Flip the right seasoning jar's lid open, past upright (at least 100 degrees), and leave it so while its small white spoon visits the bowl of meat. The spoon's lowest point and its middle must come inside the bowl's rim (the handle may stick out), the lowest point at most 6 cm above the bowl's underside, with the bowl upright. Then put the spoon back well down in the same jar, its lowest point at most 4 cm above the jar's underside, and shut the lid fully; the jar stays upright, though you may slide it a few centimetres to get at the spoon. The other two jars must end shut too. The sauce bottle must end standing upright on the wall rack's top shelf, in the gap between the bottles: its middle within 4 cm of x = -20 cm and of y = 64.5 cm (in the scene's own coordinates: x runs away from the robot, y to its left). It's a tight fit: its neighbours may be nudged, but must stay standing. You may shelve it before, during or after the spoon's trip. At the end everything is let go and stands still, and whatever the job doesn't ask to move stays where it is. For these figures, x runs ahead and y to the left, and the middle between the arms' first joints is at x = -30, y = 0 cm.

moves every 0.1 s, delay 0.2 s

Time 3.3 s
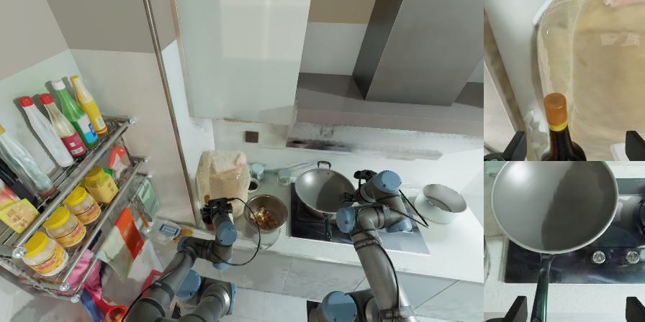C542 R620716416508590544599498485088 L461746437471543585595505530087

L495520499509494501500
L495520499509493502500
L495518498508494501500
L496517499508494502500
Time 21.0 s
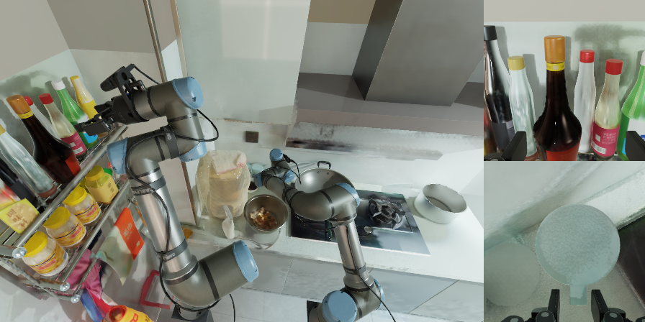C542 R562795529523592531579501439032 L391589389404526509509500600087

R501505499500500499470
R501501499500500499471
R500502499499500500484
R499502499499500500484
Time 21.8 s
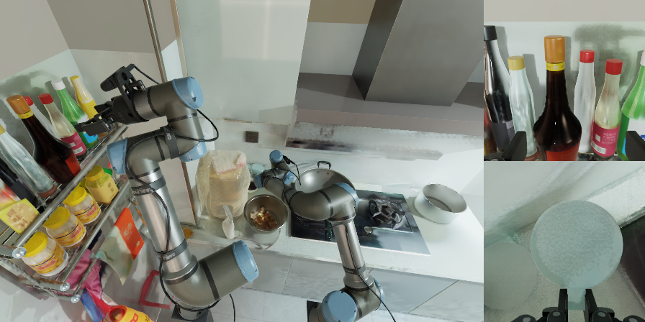C542 R562797529524592531579500439017 L391589389404526509509500600087

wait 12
R499500495500496500490
R498500492500492500490
R496500486500487500490
R495499484500484500490
R494499482500482500490
R495499483500481500490
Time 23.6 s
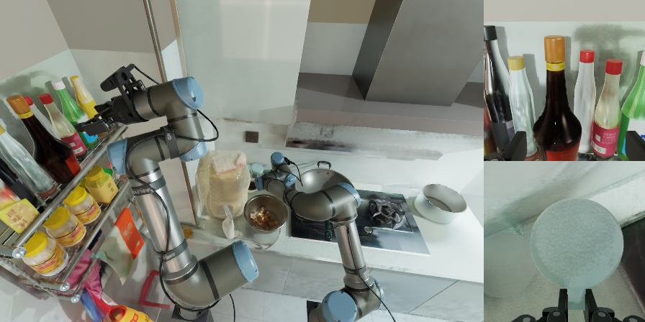C542 R561797526520592534587500450017 L391589389404526509509500600087

R495498487500484500490
R496498488500487500490
R498498494500493500514
R499498497500497500514
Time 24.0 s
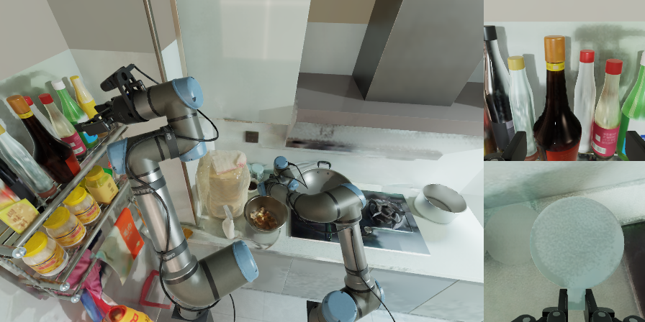C542 R559797520513592537595500469017 L391589389404526509509500600087

R500498500500500500514
R500498500500500500506
R500498501
R500498501
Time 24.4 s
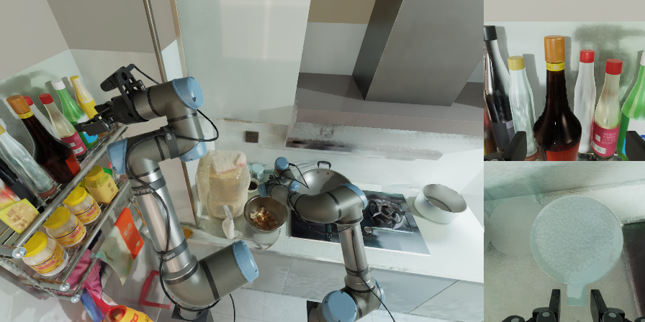C542 R559798519512592537596500471031 L391589389404526509509500600087

R500498501
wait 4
R500495499
R499491497
R498485494
R497482492499500501500
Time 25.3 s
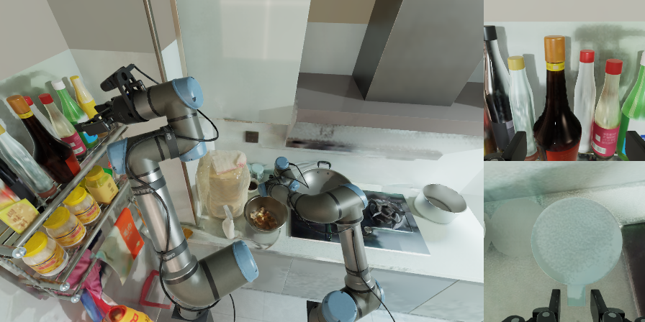C542 R559796520512592537596500471031 L391589389404526509509500600087

R497484491
R497487492
R498493496499500500470
R499499497499500500470
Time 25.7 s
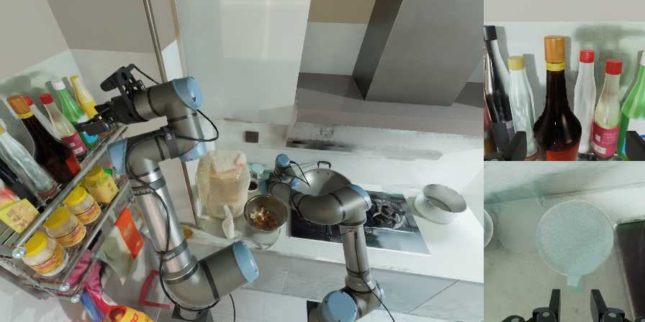C542 R559790517511592537596500471031 L391589389404526509509500600087

R499502499499500500472
R500502499500500500486
R500503499
R500502499
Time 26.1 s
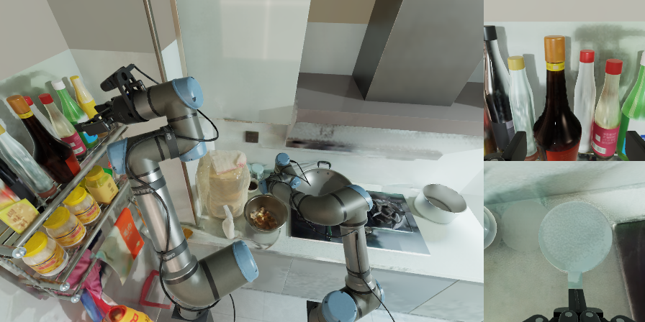C542 R558789517511593536596500471001 L391589389404526509509500600087

hold
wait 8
R500505502
R501509504500501500500
R501512505
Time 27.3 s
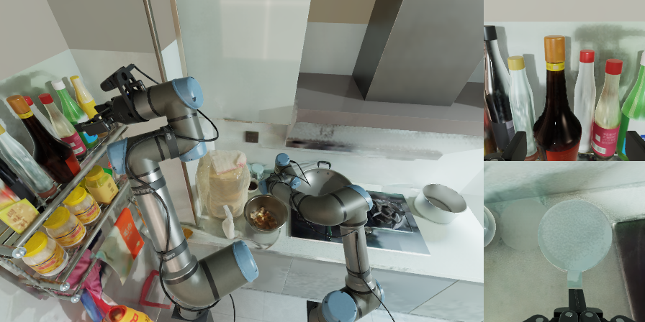C542 R558789516511593536596500471001 L391589389404526509509500600087

R501511505
R501510504
R501509502
R502508501
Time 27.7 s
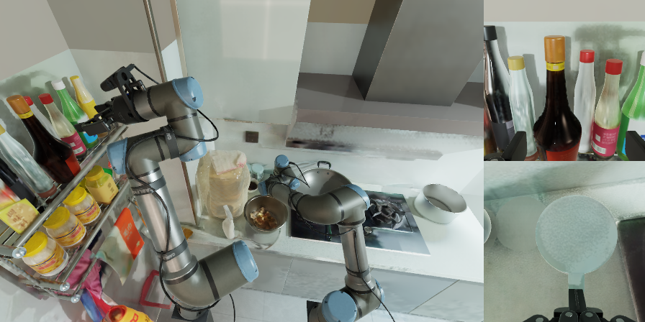C542 R558794518511593536596500471001 L391589389404526509509500600087

R502509501
R502509503
R502508503
R503506505
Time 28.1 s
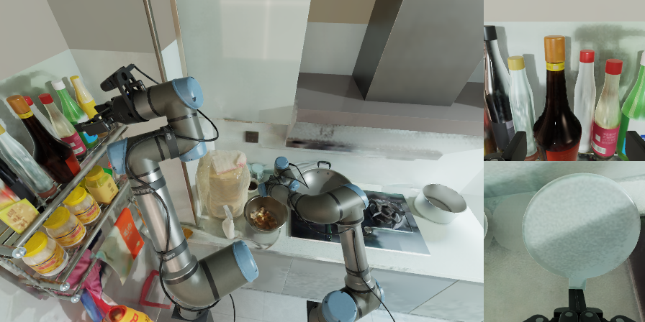C542 R558797518511593536596500471001 L391589389404526509509500600087

R502504506
R501496503
R499488498
R499474494
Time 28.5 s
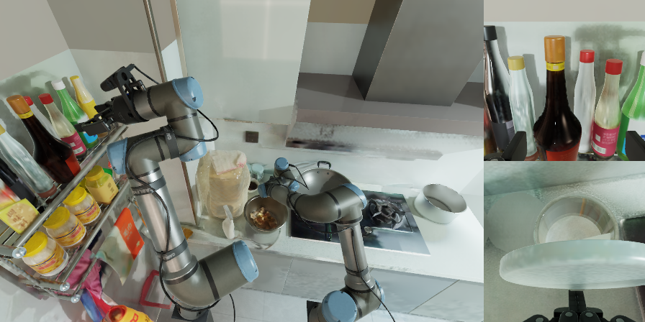C542 R559799519511593536596500471001 L391589389404526509509500600087

R498466492
R498461493502495497500
R498461496504491494500
R499458498508484489500
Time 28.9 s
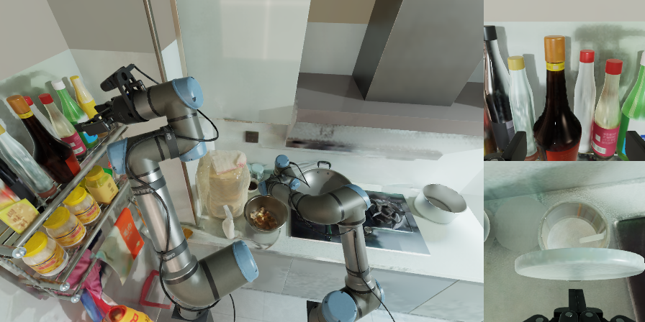C542 R558791517511593536596500471001 L391589389404526509509500600087

R500455498510480486500
R500456500511477485500
R500460502509478485500
R502473510507480486500
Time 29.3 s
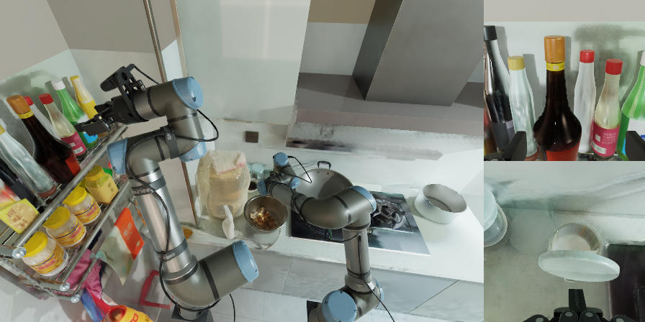C542 R558777516516587546599487490001 L391589389404526509509500600087

R504482517505481485500
R504491518503486489500
R504494514502490492500
R503496507502495497500
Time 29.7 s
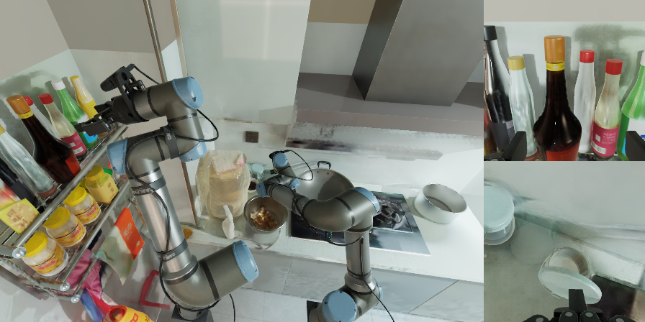C542 R559768519518580557594469513001 L391589389404526509509500600087

R502497504501498498500
R502498501
hold
hold
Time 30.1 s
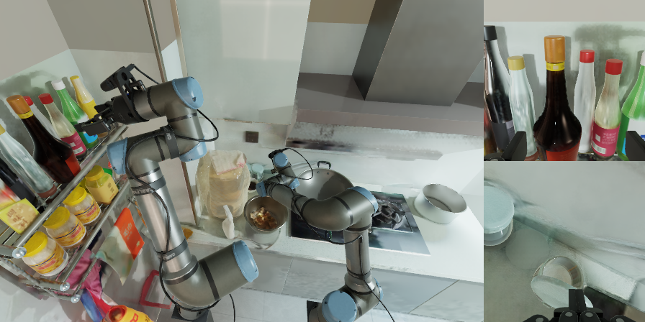C542 R560767522519579559592464519001 L391589389404526509509500600087

hold
R501499507500498498500
R503500512500496496500
R506502523499492492500
R509504529498490489500
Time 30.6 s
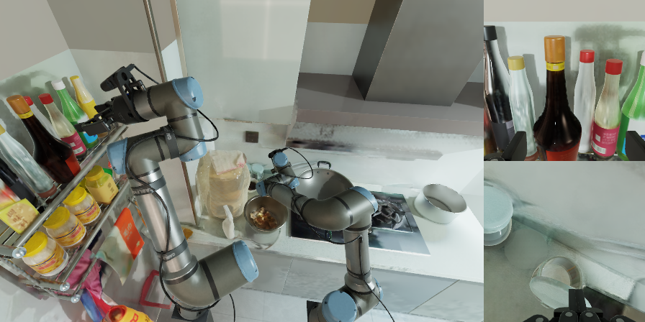C542 R560767523519578559591463520001 L391589389404526509509500600087

R507511525495488489500
R505517515491489490500
R501521500488489492500
R499519494487490493500
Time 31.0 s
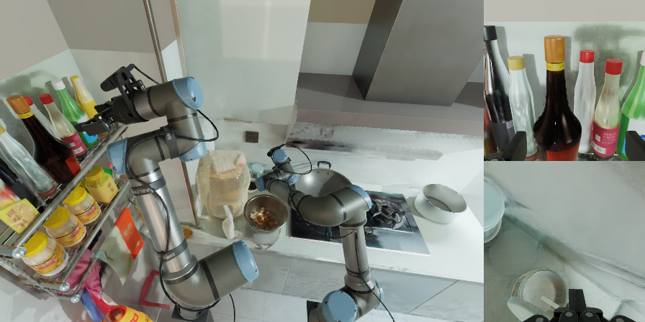C542 R562770531521579557581453535001 L391589389404526509509500600087

R496512479486490494500
R493505472484490495500
R491502465484489495500
R490503467484488495500
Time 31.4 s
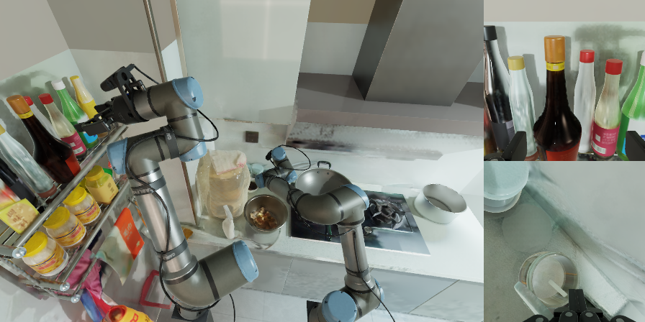C542 R562775528521586547574455550001 L391589389404526509509500600087

R494503478487489495500
R497503488489490495500
R501504509491489494500
R506509521490487491500
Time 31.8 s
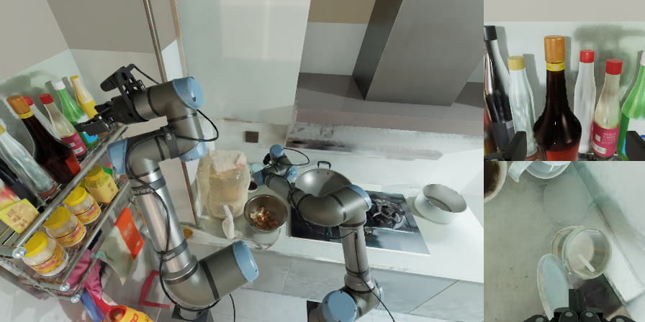C542 R558776517520593532562463569001 L391589389404526509509500600087

R511516531489485490514
R514521529489484490505
R516529525490485492513
R517531521491486494500
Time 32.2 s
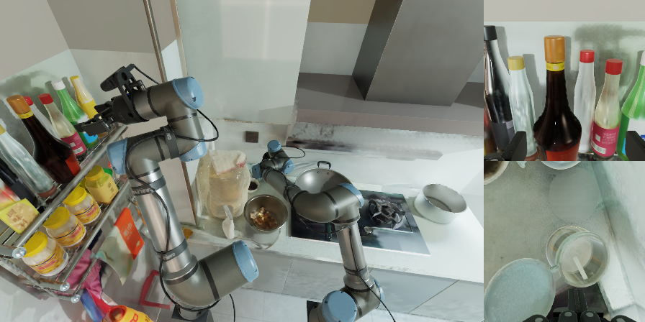C542 R561781526525594523544467583013 L391589389404526509509500600087

R515527515493489497512
R511520511495492498500
R505510505498496499500
R502505502
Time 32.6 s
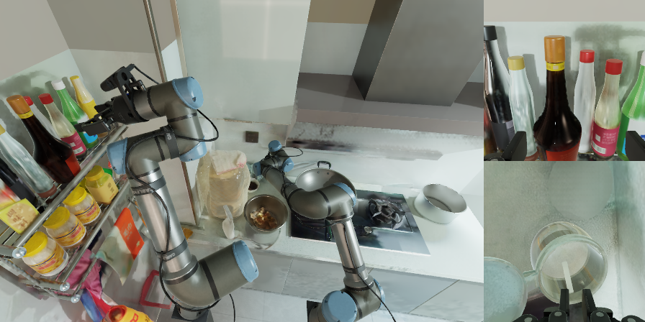C542 R567790532527595518529474592019 L391589389404526509509500600087

hold
hold
hold
hold
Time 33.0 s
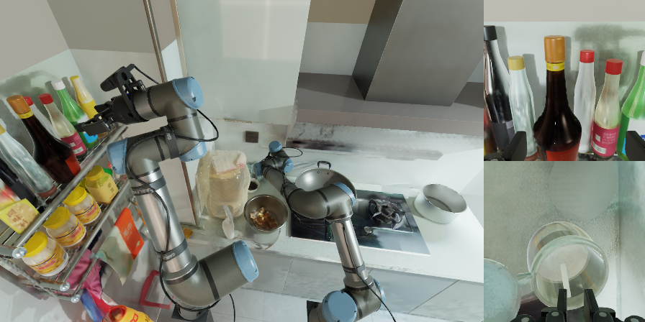C542 R567792532527594518528474592019 L391589389404526509509500600087

R501505501497500500500
R501509502495500500500
R501517503491500501500
R501521502490500501500
R501521500490500502500
R501519498492500502500
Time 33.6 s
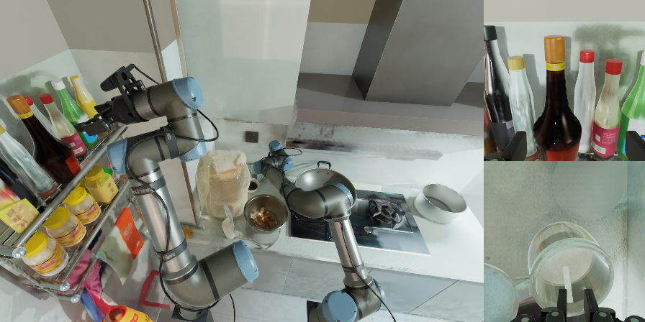C542 R567796533526596510528482594019 L391589389404526509509500600087

R501515498494500502500
R500513499495500501500
R500508500497500501482
R500504500499500500482
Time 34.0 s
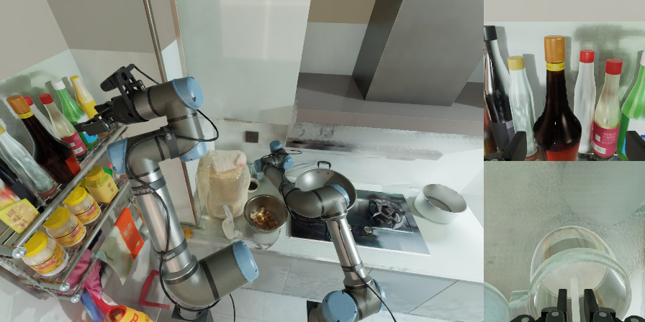C542 R568802532524597502529490595019 L391589389404526509509500600087

R500501500500500500483
R500501500500500500495
R499500500500500500495
R499500500500500500495
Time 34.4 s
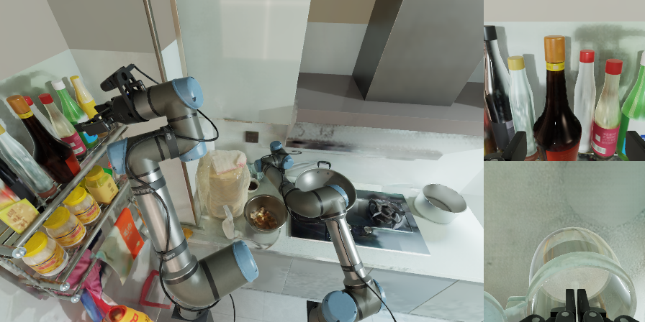C542 R568803532524597501529492596006 L391589389404526509509500600087

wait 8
R499494500502500500495
R498489500505500499495
R499477499510500498495
R500469498513500497495
R502462492515503498495
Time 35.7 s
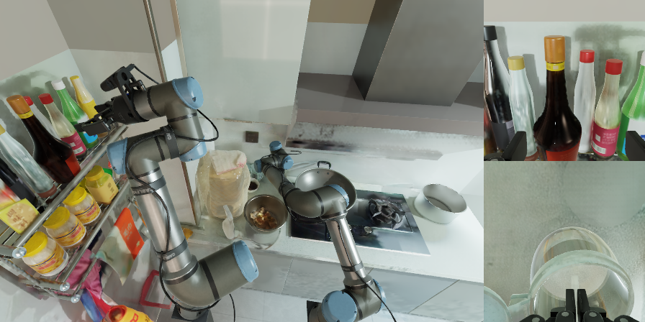C542 R567801532525597504528488595006 L391589389404526509509500600087

R503462486515506499495
R504461485515506501495
R503461489515503501495
R501469495512500501495
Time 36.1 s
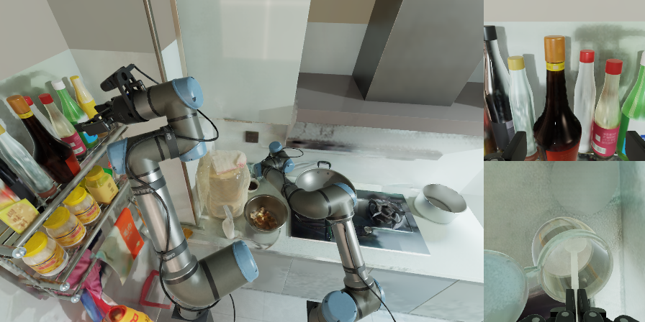C542 R568787528529593522533469589006 L391589389404526509509500600087

R501477496509499500495
R500488498505499500495
R501494498
R500498500
